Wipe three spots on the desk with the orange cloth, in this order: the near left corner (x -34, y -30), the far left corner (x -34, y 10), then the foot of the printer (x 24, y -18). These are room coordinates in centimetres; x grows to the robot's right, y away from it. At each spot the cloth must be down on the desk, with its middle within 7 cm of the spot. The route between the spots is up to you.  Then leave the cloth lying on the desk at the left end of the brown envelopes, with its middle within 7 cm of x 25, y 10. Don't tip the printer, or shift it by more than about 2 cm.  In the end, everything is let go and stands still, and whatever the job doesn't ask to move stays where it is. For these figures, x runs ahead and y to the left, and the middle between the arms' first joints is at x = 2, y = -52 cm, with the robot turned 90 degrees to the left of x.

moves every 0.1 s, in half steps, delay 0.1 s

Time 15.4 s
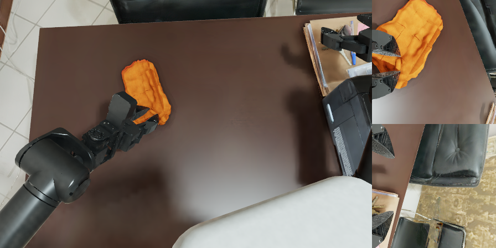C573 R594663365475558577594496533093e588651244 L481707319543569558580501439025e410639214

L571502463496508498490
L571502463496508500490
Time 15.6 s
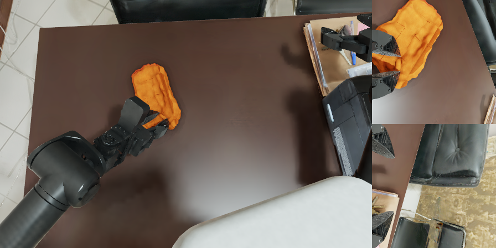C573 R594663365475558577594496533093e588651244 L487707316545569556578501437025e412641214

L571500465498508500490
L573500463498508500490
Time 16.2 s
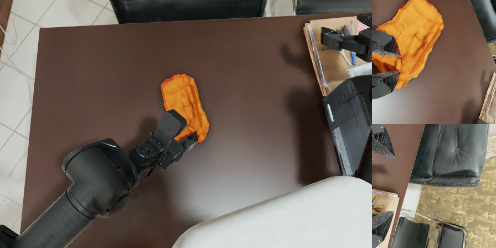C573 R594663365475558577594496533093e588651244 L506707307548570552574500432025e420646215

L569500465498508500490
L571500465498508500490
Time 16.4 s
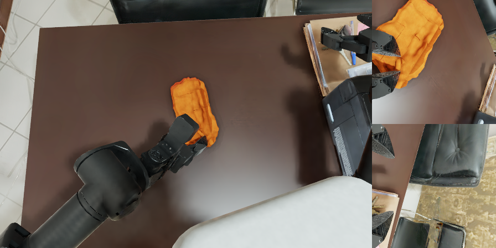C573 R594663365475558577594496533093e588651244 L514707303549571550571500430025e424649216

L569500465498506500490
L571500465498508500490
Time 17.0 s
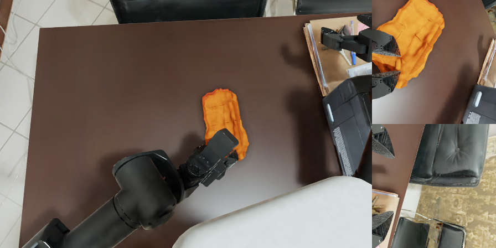C573 R594663365475558577594496533093e588651244 L535707294552572546567500425025e437654218

L567502465498508502490
L569502465498508502490
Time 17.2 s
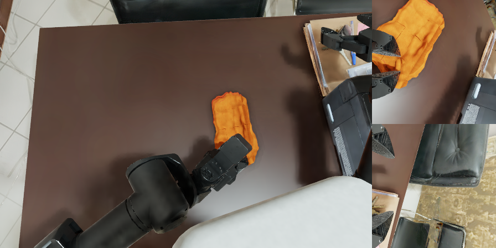C573 R594663365475558577594496533093e588651244 L541707291553572545565500424025e442656219

L567502467498506500490
L567502467498508500490
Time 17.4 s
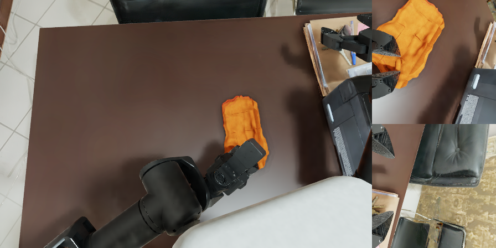C573 R594663365475558577594496533093e588651244 L548707288554572543563500422025e446657219

L567502469498508502490
L567502469498506502490
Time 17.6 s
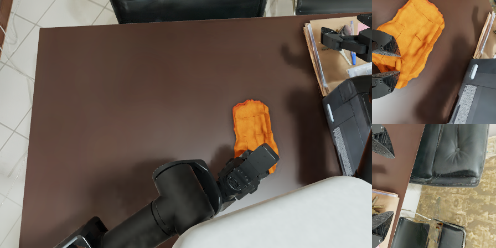C573 R594663365475558577594496533093e588651244 L555707285554573542561500421025e452657220

L567502486498506500490
L562502502500506500490e544494536
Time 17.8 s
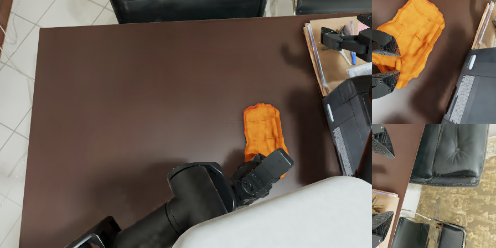C573 R594663365475558577594496533093e588651244 L562707283555573540559500419025e457658222

L543502534e531490549
L525502556502500500490
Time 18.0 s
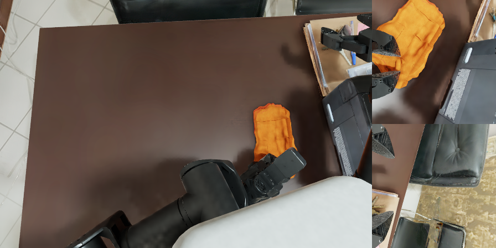C573 R594663365475558577594496533093e588651244 L567708285556573539558499418025e460657225

L507500574502496498490
L495502579
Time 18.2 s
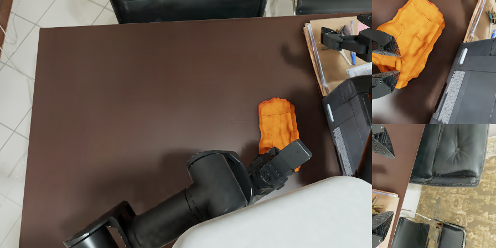C573 R594663365475558577594496533093e588651244 L569708289556572540558499419025e462656229

L490502581504496498490
L490500581504496498490e493480551
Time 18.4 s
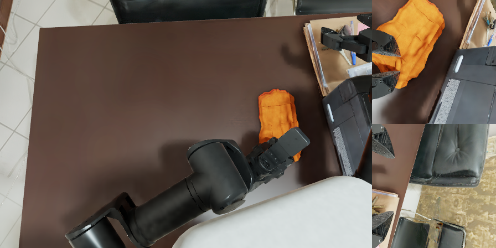C573 R594663365475558577594496533093e588651244 L569708297557572540559499419025e463655233

L489502579504496498490e493476553
L486502584504496500490
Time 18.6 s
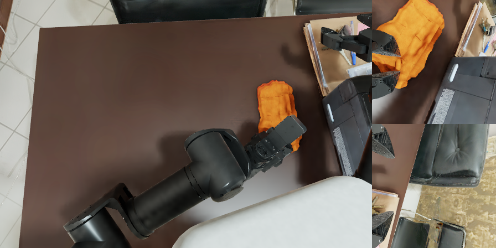C573 R594663365475558577594496533093e588651244 L569707306558570542560499420025e462652238

L489502577502496500490
L489502579502496498490
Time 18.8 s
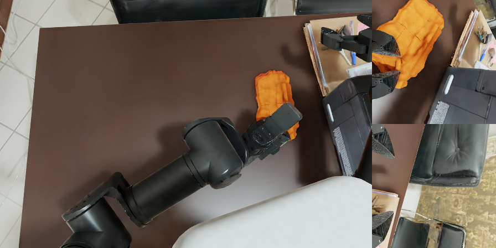C573 R594663365475558577594496533093e588651244 L568707313558569543560499420025e463650243

L489502579
L488502582504496500490e504470546
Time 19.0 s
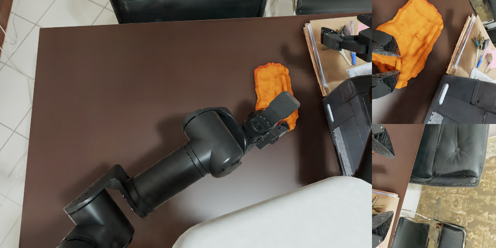C573 R594663365475558577594496533093e588651244 L568707320559568544561499420025e464648247

L488502582504496498490e507468548
L487502578
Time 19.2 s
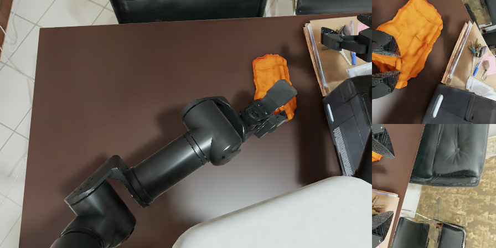C573 R594663365475558577594496533093e588651244 L567707328559567545562499421025e465645251

L490502545
L494502539502496500490
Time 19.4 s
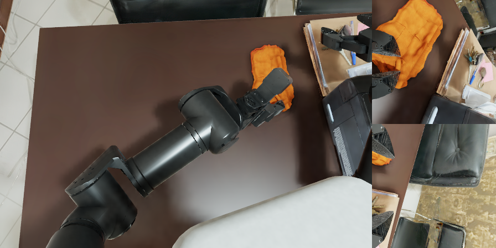C573 R594663365475558577594496533093e588651244 L566707334559567546562500421025e466643253

L496502543
L492502545e509474529
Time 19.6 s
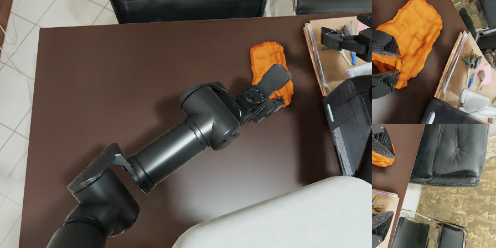C573 R594663365475558577594496533093e588651244 L567707337559566546562499422025e467641255

L490500541502498500490e505474528
L491502533
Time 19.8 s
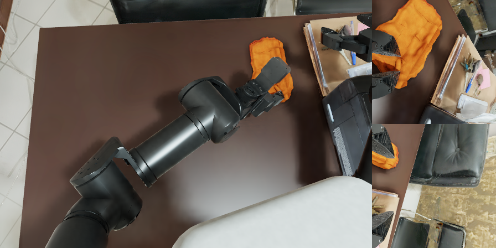C573 R594663365475558577594496533093e588651244 L566707341559565547563500422025e468639258

L494502523
L498502518
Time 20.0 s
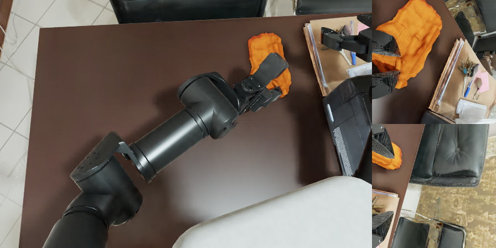C573 R594663365475558577594496533093e588651244 L566707344559565547563500422025e469638259

L495502513
L495502511
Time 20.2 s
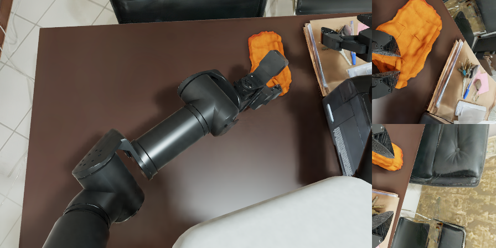C573 R594663365475558577594496533093e588651244 L566707345559565548563500422025e469636260

L497502510500498500490
L495502513
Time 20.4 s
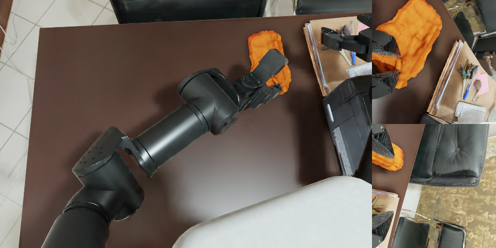C573 R594663365475558577594496533093e588651244 L566707346559565548563500422025e470635261

L495502513
L495502513
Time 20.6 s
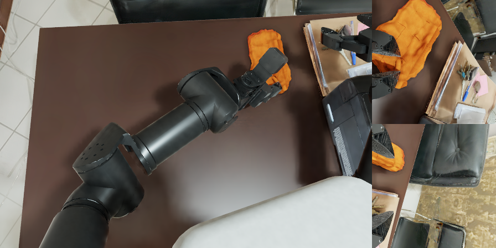C573 R594663365475558577594496533093e588651244 L566707347559565548563499423025e470634262

L493502511
L495502507
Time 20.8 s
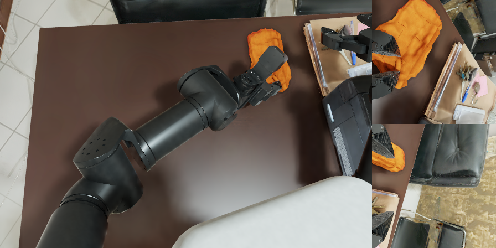C573 R594663365475558577594496533093e588651244 L566707348559565548563500422025e470633264

L496502502
L496502500e497508494
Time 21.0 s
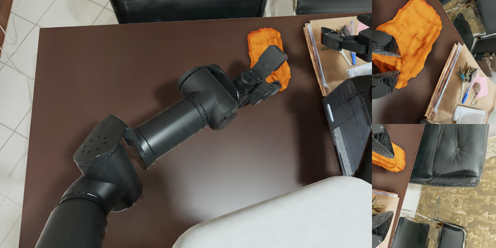C573 R594663365475558577594496533093e588651244 L566707348559565548563500423025e470632264

Le499508492
hold
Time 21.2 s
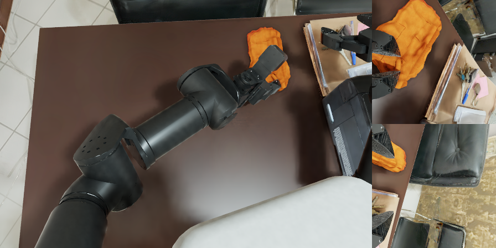C573 R594663365475558577594496533093e588651244 L566707348558565548563501423025e470632264

hold
hold
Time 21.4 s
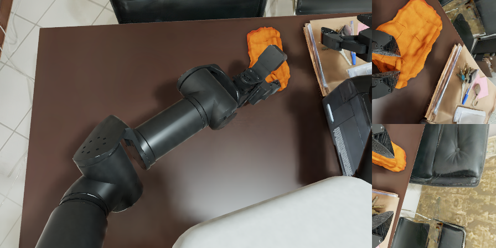C573 R594663365475558577594496533093e588651244 L566707348559565548563500423025e470632264

hold
L498486500500500498540
L498472500500500498540
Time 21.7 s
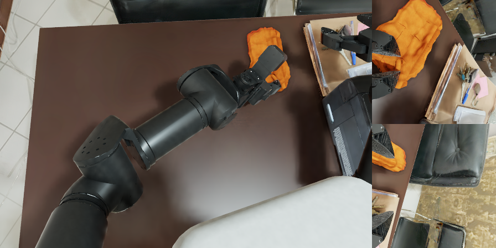C573 R594663365475558577594496533093e588651244 L566707347559565548563500422027e469632264

L498440502502498500540
L498412504502500500540
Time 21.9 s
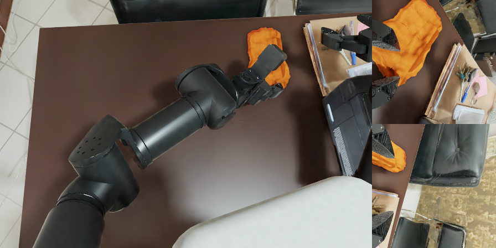C573 R594663365475558577594496533093e588651244 L565704346558566548564500423059e467632265

L492388499504502498534
L475384492504500498524
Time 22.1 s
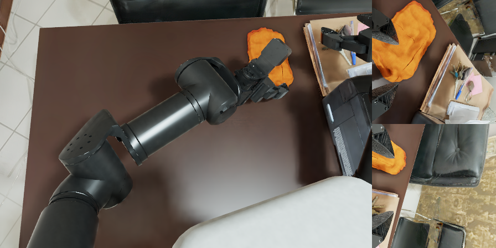C573 R594663365475558577594496533093e588651244 L564694346558566547563500423080e462630266

L460388476504500498512
L453392468
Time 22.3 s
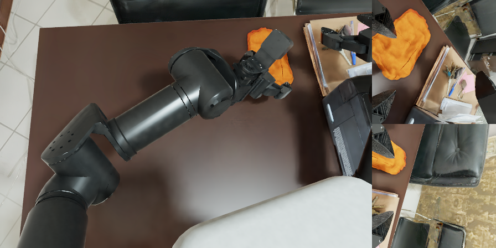C573 R594663365475558577594496533093e588651244 L560684343558566547564500423092e456629266

L470434483
L492472499e482490504
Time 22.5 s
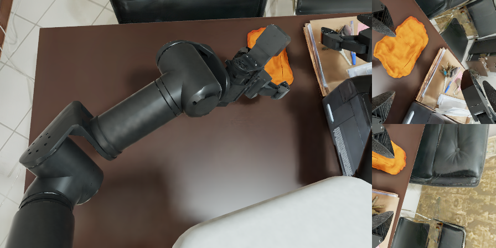C573 R594663365475558577594496533093e588651244 L557676340559565548563500423093e451629266

L498496502e494492505
L498496504
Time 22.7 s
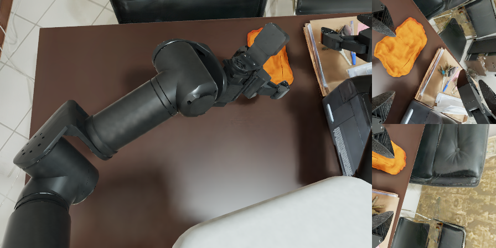C573 R594663365475558577594496533093e588651244 L557676340559565548563500423093e450628266

L499494506
L500494504
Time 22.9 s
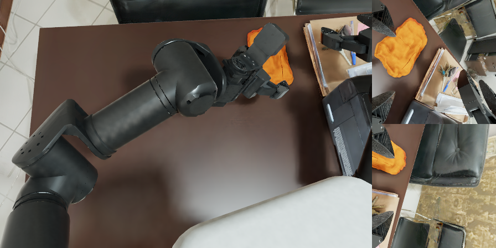C573 R594663365475558577594496533093e588651244 L556676340559565548563500423093e450628267

L500496504
hold
hold
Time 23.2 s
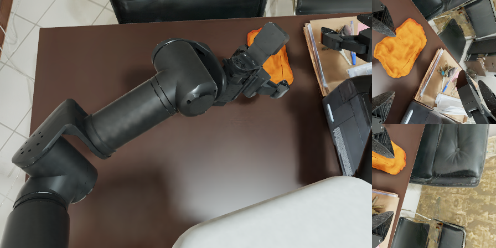C573 R594663365475558577594496533093e588651244 L556676340559565548563500423093e450628267

hold
hold
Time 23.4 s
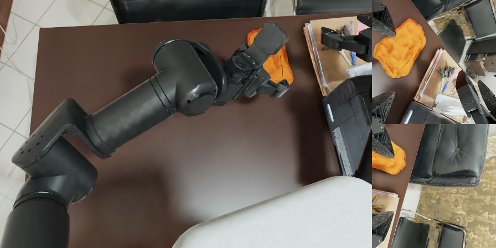C573 R594663365475558577594496533093e588651244 L556676341559565548563500423093e450628267

hold
hold
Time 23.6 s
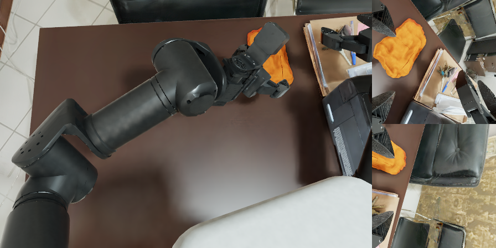C573 R594663365475558577594496533093e588651244 L556676340559565548563500423093e450628267

hold
hold
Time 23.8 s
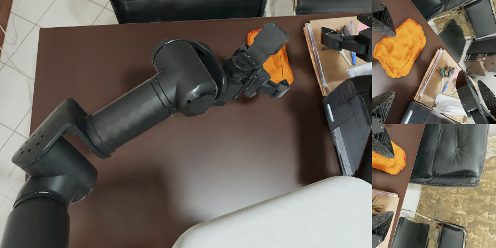C573 R594663365475558577594496533093e588651244 L556676340559565548563500423093e450628267

hold
hold
